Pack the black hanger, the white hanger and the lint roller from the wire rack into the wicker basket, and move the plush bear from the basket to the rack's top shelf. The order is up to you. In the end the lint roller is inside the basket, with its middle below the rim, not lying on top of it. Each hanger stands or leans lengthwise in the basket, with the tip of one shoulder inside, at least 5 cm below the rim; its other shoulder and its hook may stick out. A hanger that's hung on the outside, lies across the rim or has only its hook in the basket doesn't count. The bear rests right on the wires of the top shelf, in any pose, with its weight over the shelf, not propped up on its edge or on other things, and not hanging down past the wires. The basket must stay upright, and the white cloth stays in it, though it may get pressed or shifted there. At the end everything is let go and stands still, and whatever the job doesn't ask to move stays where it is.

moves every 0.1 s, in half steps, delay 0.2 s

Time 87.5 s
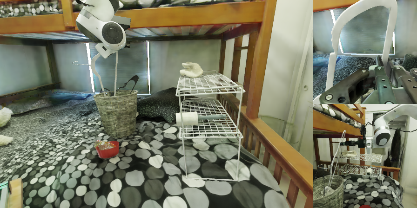C517 R448491496484507598598515515010e394447343

R530554558489512511490
R530558560487512511490
R533562560487514513490
R539570565484516514490
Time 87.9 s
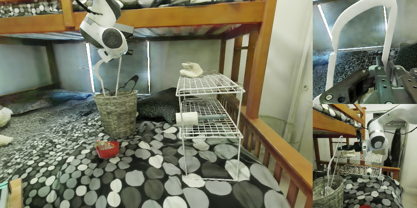C517 R451501502490514599597523507010e395450350

R530556556489512509490
R530562558487512509490
R532568560485512508490
R535576564483514510490
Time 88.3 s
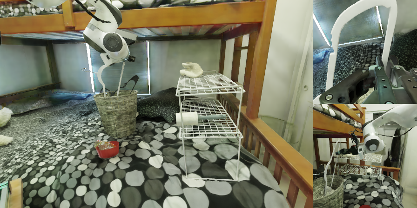C517 R454510508495521598596529499010e397454358

R528560555487510507490
R528566555485508504490
R528572555483508504490
R532582560481510506490
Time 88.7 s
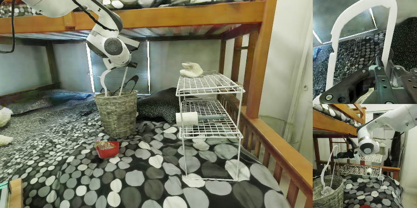C517 R457519513500528596594534490010e398458365

R524566551485508504490
R524570555485508504490
R528576555483508504490
R530580556483508504490
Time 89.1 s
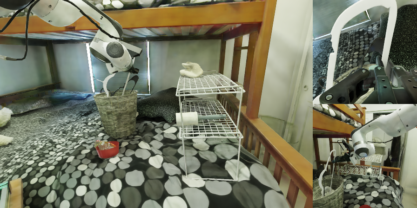C517 R459529519503536593592536483010e400464373

R529568550486506500490
R527564545488506501490
R528558541490506499490
R528552537490506499490
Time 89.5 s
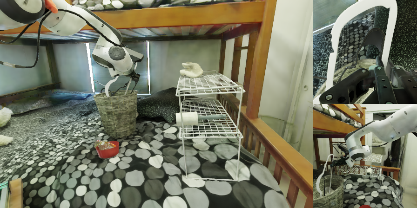C517 R461539524505543590590538477010e400470379

R526548533490504499490
R525542529492504499490
R525536525494504497490
R524534521494504497490
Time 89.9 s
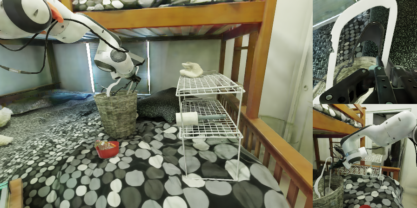C517 R462545528506547588588538474010e401475384

R524532519494502497490
R524532519494502495490
R524532519494502495490
R524528515494502495490
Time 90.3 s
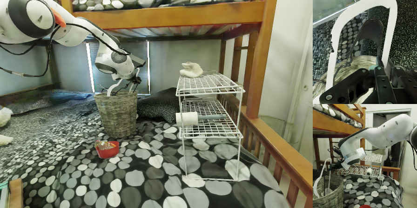C517 R462547530507549587588539471010e401478386

R523524513494502495490
R523520509496500496490
R523518509497500494490
R521516506
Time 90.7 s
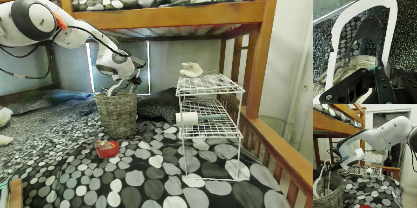C517 R463549531507550586587539470010e401480387

R521516506
R520516504
R518512502
R514508502
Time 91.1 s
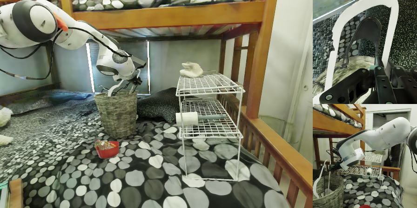C517 R463550531507551586588538470010e401481388

R510502499
R506498499
R504496496
R500496498
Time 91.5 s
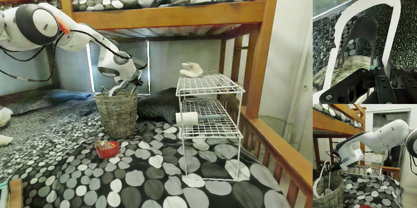C517 R465552532508551585588536470010e402483389

R498498498
R494498499
R494498499
R494498499
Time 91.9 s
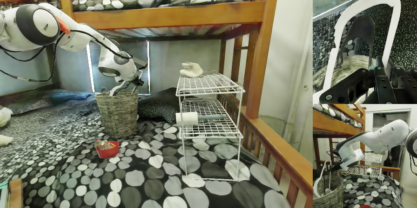C517 R466552532509551585588536469010e402483389

R494498499
R494498499
R494498499
R494498499
R496498500
R496498500
R496498500
R496498498
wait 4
R500498498500500502526
R498500498500500502526
R498500498500500502525
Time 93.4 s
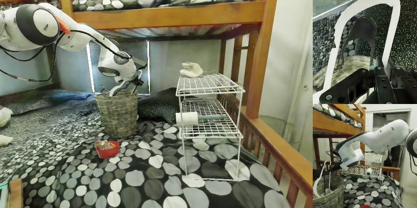C517 R465551532508551586588536470010e402483389

R496502498500500502516
R496504498500500502507
R494504497
R496504498
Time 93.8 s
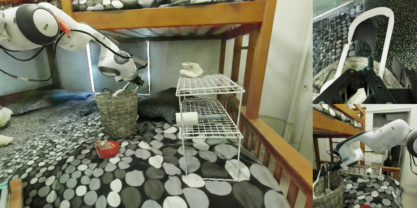C517 R466551532509551586588536470036e402483389

R496504498
hold
hold
hold
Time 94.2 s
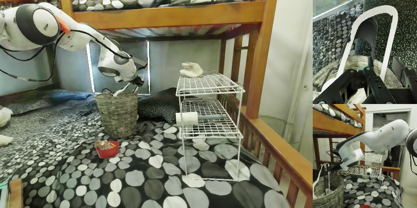C517 R465551532508551585588536470036e402483389

hold
R496478467506500501500
R493458433510500499500
R494448409509498495500
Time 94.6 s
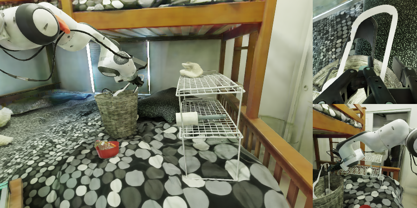C517 R465551531508551586588537470036e402482388

R494442395505496492500
R489450398503494492500
R487468398493488487500
R488484396488482483500
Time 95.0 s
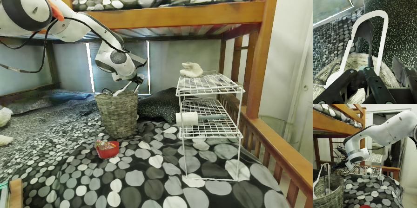C517 R466545521510547588588536471036e402472380

R490496406484480482500
R497504403478474477500
R501510401473470475500
R503510424478476481500
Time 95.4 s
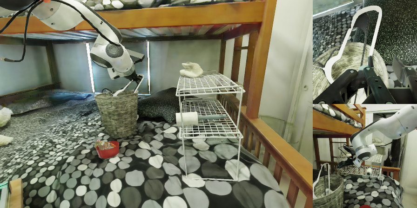C517 R465541507509550586593527474036e400462371

R505510422476478481500
R507510416472478479500
R505508436478482483500
R506506430476482483500
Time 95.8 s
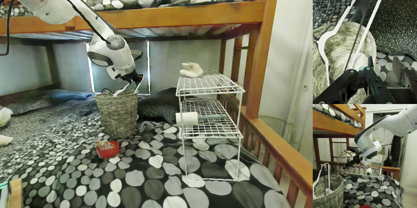C517 R466543495507560580598511484036e399457363

R507508422474478479500
R505506440477484485500
R506506432476484483500
R507506424472480479500
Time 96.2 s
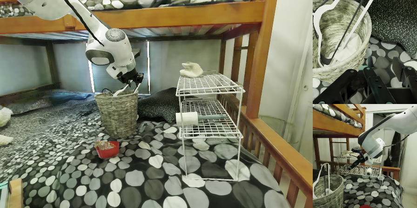C517 R467544485506568573600497494036e398454358

R507504440477486485500
R507502434476484483500
R510504427474482479500
R515506419469478474500
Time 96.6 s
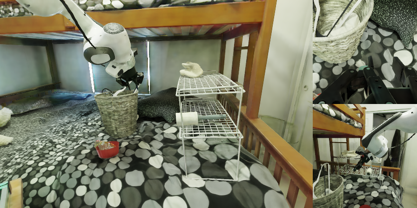C517 R468546474508576565599486504036e397451352

R520508416467476472500
R523508422465478470500
R524508428465478470500
R527508439463478470506
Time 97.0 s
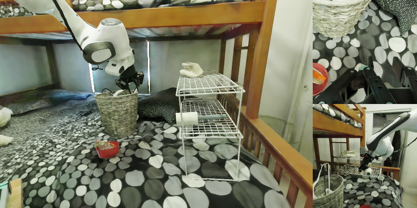C517 R470548463512583554594473520036e396449346

R530510447463478470506
R537510460463480470509
R542510466463480470500
R547512479463482468508
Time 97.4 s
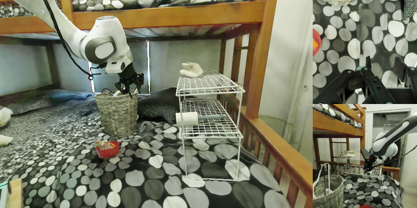C517 R473551453520590540585464539042e395447342

R554512488463482468500
R559512499462482465508
R565514509460482463505
R573514516460484463508
